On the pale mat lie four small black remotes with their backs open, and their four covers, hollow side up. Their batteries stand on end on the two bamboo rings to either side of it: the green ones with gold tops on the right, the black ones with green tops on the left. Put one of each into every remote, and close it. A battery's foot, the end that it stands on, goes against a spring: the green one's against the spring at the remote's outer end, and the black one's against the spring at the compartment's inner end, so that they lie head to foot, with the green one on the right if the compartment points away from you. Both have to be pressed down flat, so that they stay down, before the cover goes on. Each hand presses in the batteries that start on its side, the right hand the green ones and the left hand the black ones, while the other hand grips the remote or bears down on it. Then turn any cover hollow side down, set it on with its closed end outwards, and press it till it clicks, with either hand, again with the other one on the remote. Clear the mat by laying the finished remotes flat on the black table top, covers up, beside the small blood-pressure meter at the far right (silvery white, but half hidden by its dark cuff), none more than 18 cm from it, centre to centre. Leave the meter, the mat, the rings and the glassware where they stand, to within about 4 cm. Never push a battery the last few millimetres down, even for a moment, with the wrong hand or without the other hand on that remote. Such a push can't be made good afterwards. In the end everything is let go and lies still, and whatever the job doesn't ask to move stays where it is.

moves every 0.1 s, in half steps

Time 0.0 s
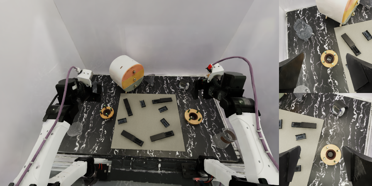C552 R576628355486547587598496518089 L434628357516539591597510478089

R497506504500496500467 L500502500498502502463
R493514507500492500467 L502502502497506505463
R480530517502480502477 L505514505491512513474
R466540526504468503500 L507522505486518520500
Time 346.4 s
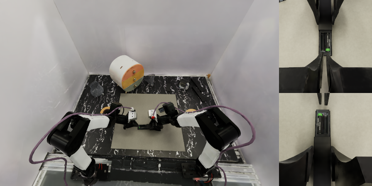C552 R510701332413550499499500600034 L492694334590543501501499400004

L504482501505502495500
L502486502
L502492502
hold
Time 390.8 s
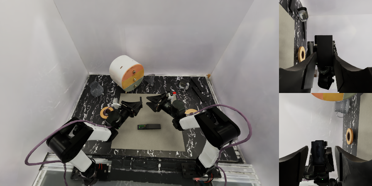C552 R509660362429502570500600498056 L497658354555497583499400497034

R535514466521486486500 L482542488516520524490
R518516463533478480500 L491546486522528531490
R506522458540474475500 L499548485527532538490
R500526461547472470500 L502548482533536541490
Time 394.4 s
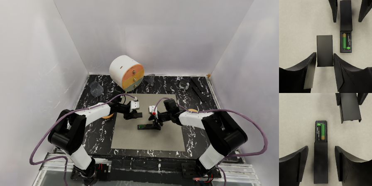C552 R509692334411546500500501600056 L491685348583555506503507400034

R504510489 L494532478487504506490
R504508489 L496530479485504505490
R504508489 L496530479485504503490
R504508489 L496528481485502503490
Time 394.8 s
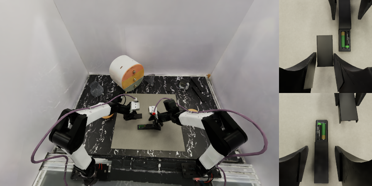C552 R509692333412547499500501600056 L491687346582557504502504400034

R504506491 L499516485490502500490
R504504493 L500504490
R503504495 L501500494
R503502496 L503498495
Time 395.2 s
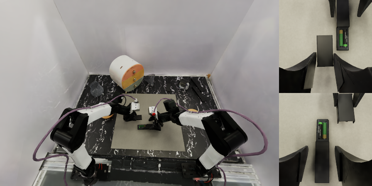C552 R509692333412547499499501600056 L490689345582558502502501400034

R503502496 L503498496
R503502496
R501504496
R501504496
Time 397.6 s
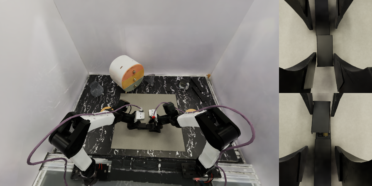C552 R509700332412547499499501600056 L497694333581558498497500400033

R500508502500500500462 L501524504503494505490
R500502502500500500462 L501520506503494505490
R500498502500500500473 L498514508503494505490
R500498500500500500486 L498508508503494505490
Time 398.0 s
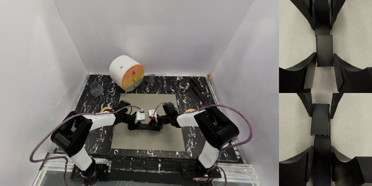C552 R509701332412547499499501600034 L498696332581559497497500400033

R500498500500500500485 L498508508503494505490
R500498500500500500485 L496508507503494505490
L496508507503494505490
L497506505503494505490
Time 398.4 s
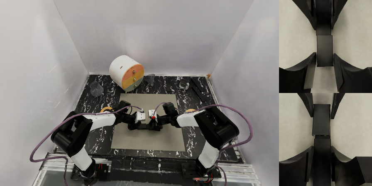C552 R509701332412547499499501600034 L498696333580559499498501400033

L497506504
L498504502
hold
hold
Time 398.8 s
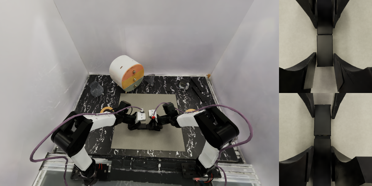C552 R509701332412547499499501600034 L497697333579561501500501400034

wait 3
L500500498
L500504498
L500506498
L502508500
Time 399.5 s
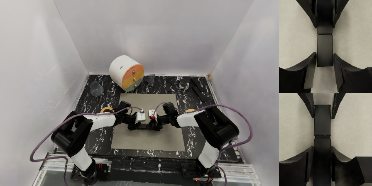C552 R509701332412547499499501600034 L497697333580561501500502400034

L502510498
L502512498
L505514497
L505514497
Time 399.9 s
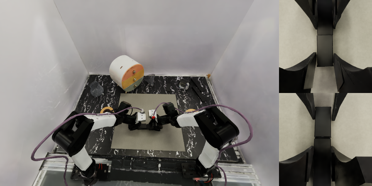C552 R509701332412547499499501600034 L498698334580560501500502400034

L502512498
L500510498
L500506500
L500506500
L500506500
L500506500
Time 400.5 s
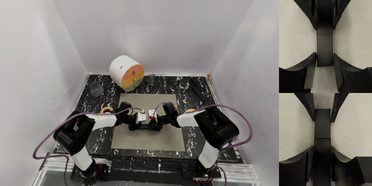C552 R509701332412547499499501600034 L499699334580560501500502400034

L500504498
L500504498
L498504498
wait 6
L498502500500502500516
L498504500500502500516
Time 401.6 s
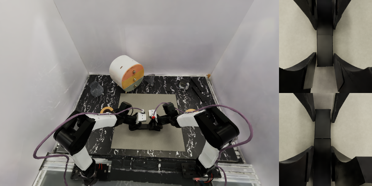C552 R509701332412548499499501600034 L499699334580560501500502400034

L498502498500500500514
L500496500
L502488502
L503484505
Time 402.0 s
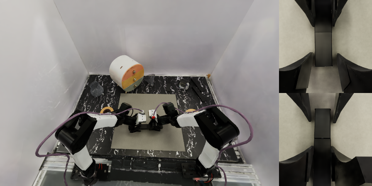C552 R509701332412548499499501600034 L498701333579561500500500400048

L505484505
L500472508505500495500
L496462511507500493500
L489444514508500491500
L483436515506500491500
L476442507501494494500
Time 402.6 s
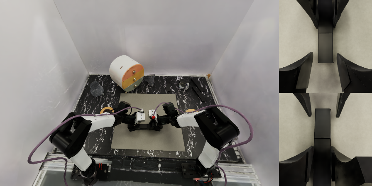C552 R509701332412548499499501600034 L497695334580560503501504400048

L475450503496490497500
L480462496492478500500
L483478493485466505500
L480490496482454511460
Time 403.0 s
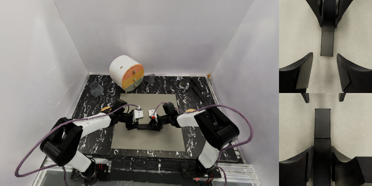C552 R509701332412548499499501600034 L494689334580559510510503401042

L479500502479446514460
L483500505481442515464
L483500505481440515492
L484496511479438514500
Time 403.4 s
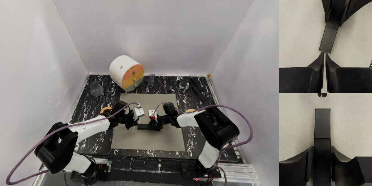C552 R509701332412548499499501600034 L492688334572566523533497406000

L489494516477440514500
L493500515471442515500
L500498518467444514500
L506498522465446511500
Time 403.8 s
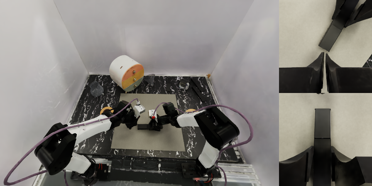C552 R509701332412548499499501600034 L491688334561573530555488417000

L505508515461446513500
L502512509460446515500
L503510507460448515500
L507508507463448513500
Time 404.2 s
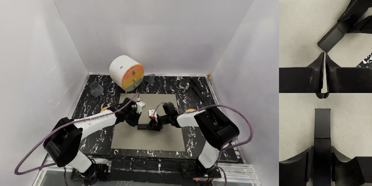C552 R509701332412548499499501600034 L492689335550582529573478435000

L507510507463448513500
L511518504464446515500
L516524503466446516500
L516530503473450515500
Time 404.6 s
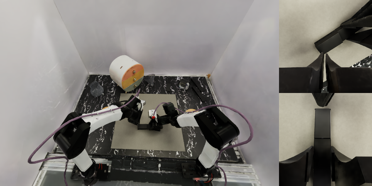C552 R509701332412548499499501600034 L495692335539589524586474456000

L512532502477456514500
L502538502483468513500
L496540501490478510500
L497542504495486507500
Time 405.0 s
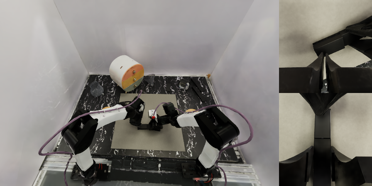C552 R509701332412548499499501600034 L495697334532592521592475470000

L499544506499490506500
L499550506499492504500
L499556506499494504500
L499554506499496504500
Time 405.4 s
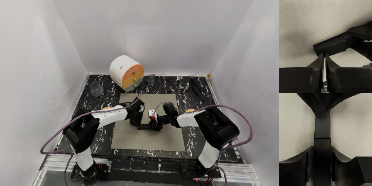C552 R509701332412548499499501600034 L495699334532593521593475472000

L499552506499496504500
L502532511502496502500
L507514516504496501500
L507490514504496499500
L509468514504496499500
L522458514503496495500
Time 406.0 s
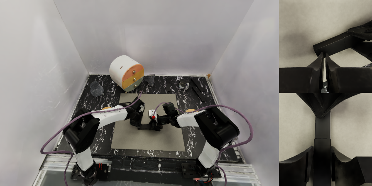C552 R510701332412548499499501600034 L496699334532592521593475472000

L534450513504496489500
L541466510503496486500
L538488503500496488500
L532504502500496490500
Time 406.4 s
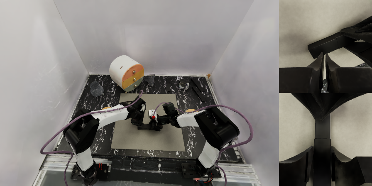C552 R510701332412548499499501600034 L498697334534592521592473473000

L526520505500498492500
L519532508499498494500
L511546504
L506554501
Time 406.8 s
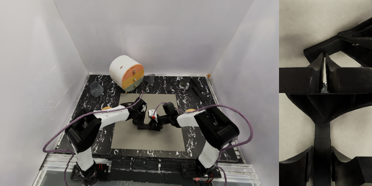C552 R510701332412548499499501600034 L501699335536591522591470473000

L505552503
L505550503
L505552503
L511534508501498496500
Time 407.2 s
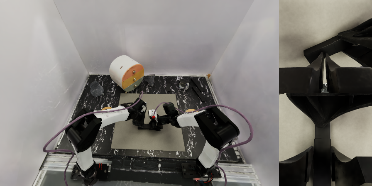C552 R510701332412548499499501600034 L501699335537590522591469473000

L514516513503498495500
L512492513
L508468512503496496500
L493452513504496501500
L479438512503496505500
L471434515505496507500
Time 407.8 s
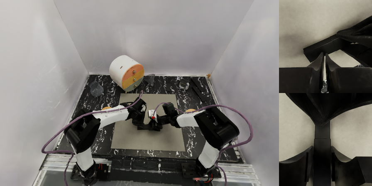C552 R509701332412548498498501600034 L500696334536591521591470473000

R504500503 L468440516505496507500
R504502503 L468454516504498509500
R504502503 L466468516504498511500
L475476515504498509500
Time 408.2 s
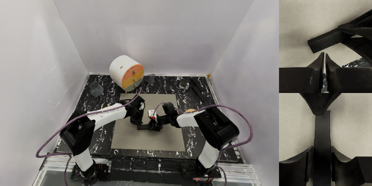C552 R509700332412547498498501600034 L497692334534592520592472474000

L479480514505498507500
L483482515505498505500
L483486515505498505500
L483488513505498505500
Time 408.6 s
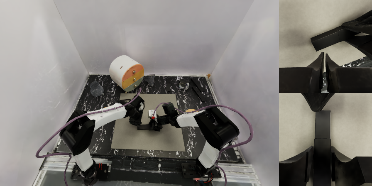C552 R509700332412547498498501600034 L495692333531593519593474474000

L485488513505498503500
L487488514505498503500
L487488514505498503500
L487486514505498503500
L489486514
L489486514
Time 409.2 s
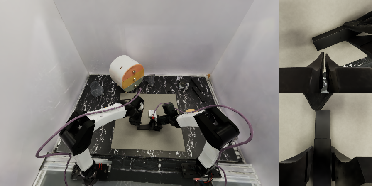C552 R509700332412547498498501600034 L494692333530594519593476474000

L491488513
L496488511
L500490508
L503492507
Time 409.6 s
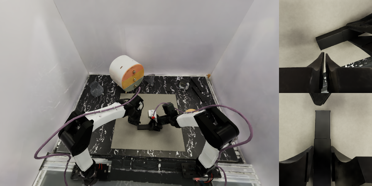C552 R509701332412548498498501600034 L493692334528594521594477474000

L505494505
L504496503
hold
hold
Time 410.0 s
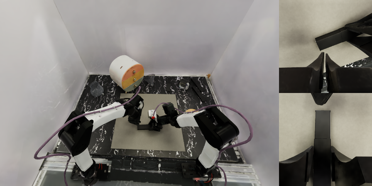C552 R509701332412548498498501600034 L493691335529593522594477474000

hold
R500484500
R500468500
R500468500 L494496499
R500472498 L486490499
R503478496 L465476499
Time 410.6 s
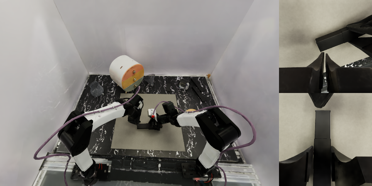C552 R509698333412547498498501600034 L492690335529593522594477474000

R503486495 L449464498
R503488495 L431458499
R503486496 L419462496
R500486498 L427476490493506503500
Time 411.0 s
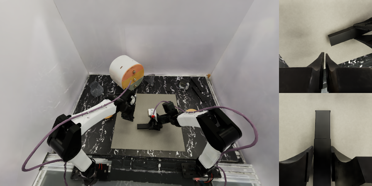C552 R509697332412548498498501600034 L482681339529592527594477476000

R500492498 L425484489491506502500
L426486492491508502500
L423482497492508500500
L444488495492508500500
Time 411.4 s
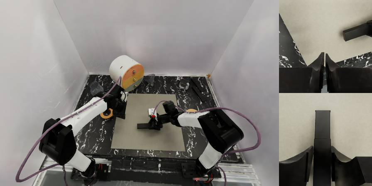C552 R509696332412547498498501600034 L471677340528592527595478477000

R504498503 L445488497494510499500
R509496506 L445484501495510497500
R509494506 L451484502496510497500
R526486523 L455488501495508497540
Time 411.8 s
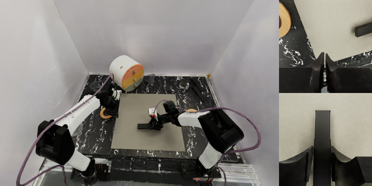C552 R510697332412548498499503600034 L459675342526593525595479478004

R542478535504502501490 L469494492495510497540
R560474549 L486500487493510496537
R571478551504504501490 L498502487495508495506
R573482545 L504502491495506495500
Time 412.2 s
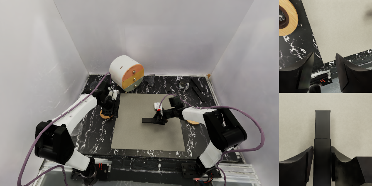C552 R519692341412547503504500600034 L455674342526594523595480476044

R574492539498500500490 L508500491497504495500
R573500535496498499490 L510502492497504495500
R573510531494500499490 L509502494497504495500
R555520513490498498490 L507502493497504495500
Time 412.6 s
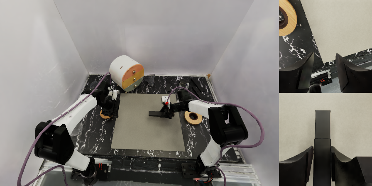C552 R530689351412547508507497600034 L456674341527593523594478475044

R555520513490498500490 L505502495
R555516519492498500490 L503502496
R567514532491502502490 L502504498
R557514523493502503490
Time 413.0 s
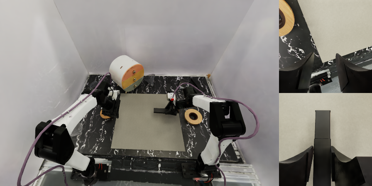C552 R540689357413548510510497599034 L456674341529593522594477474044

R553514519491502502490
R551516518491500502490
R563514531491502502490
R553516523491502504490
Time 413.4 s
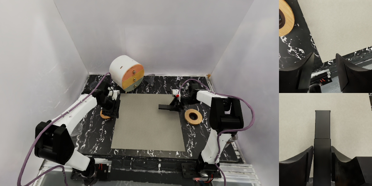C552 R547689363413548512512497599034 L456674341529593522594477474044

R555516519489504504490
R552516516489504506490
R562514529489504506490
R549516520491504504490
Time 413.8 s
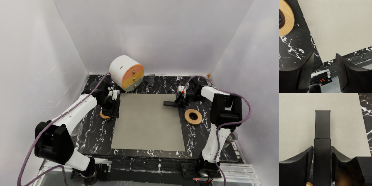C552 R559689372414549516517496599034 L456674341529593522594477474044

R553516519489506506490
R552518516489506506490
R559516530489508506490
R570522536491516506490
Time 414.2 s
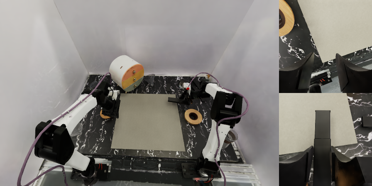C552 R567689378415549520520495598034 L456674341529593522594477474044

R573524535489520506490
R558524526488520508490
R557526532488524508490
R558528536488530510490
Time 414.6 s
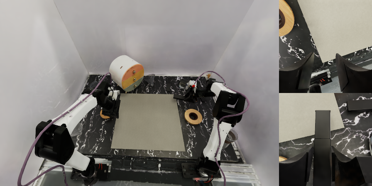C552 R578690384417549528530495595034 L456674341529593521594477474044

R548528534488528508490
R553528541492530509490
R549530540493528507490
R545530540495526507490
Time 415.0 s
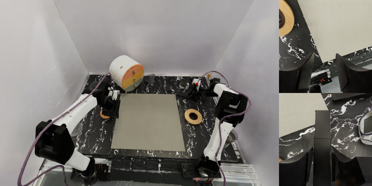C552 R586691390422548540544497590034 L456674341529593521594477474044

R542536533493522505490
R535538527493520505490
R530540522493516503490
R521536516495512503490
